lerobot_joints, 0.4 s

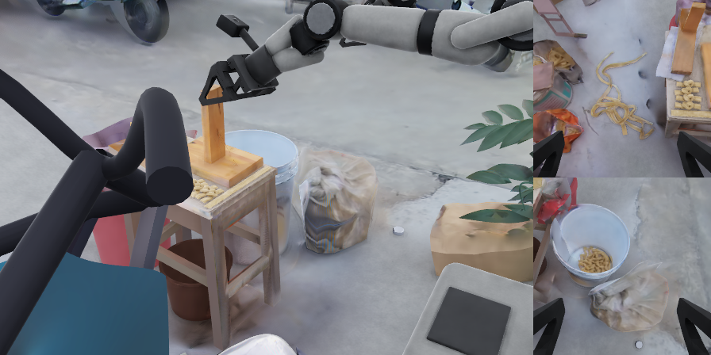R joints 6 15 -1 -98 -1 40 0, 585 -274 295, 73 -12 -67, 4 -98 22, 89. L joints 5 15 1 -99 -1 40 -1, 599 293 319, 76 15 -63, -1 -97 -24, 90. Torso joints 640. Base. Camera 60 1051 691, 44 -75 -50, -86 -50 0
{"right_j1.pos": 6.5, "right_j2.pos": 14.6, "right_j3.pos": -0.8, "right_j4.pos": -98.1, "right_j5.pos": -1.0, "right_j6.pos": 40.5, "right_j7.pos": -0.3, "right_grip.pos": 99, "left_j1.pos": 4.9, "left_j2.pos": 15.1, "left_j3.pos": 1.1, "left_j4.pos": -98.5, "left_j5.pos": -0.8, "left_j6.pos": 40.0, "left_j7.pos": -0.5, "left_grip.pos": 99, "t1.pos": 640.0, "forward.pos": 0.0, "left.pos": 0.0, "turn_left.pos": 0.0}

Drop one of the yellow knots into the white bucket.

{"right_j1.pos": 6.5, "right_j2.pos": 14.6, "right_j3.pos": -0.8, "right_j4.pos": -98.1, "right_j5.pos": -1.0, "right_j6.pos": 40.5, "right_j7.pos": -0.3, "right_grip.pos": 99, "left_j1.pos": 4.9, "left_j2.pos": 15.1, "left_j3.pos": 1.1, "left_j4.pos": -98.6, "left_j5.pos": -0.8, "left_j6.pos": 40.0, "left_j7.pos": -0.5, "left_grip.pos": 99, "t1.pos": 640.0, "forward.pos": 18.4, "left.pos": -7.4, "turn_left.pos": 0.0}
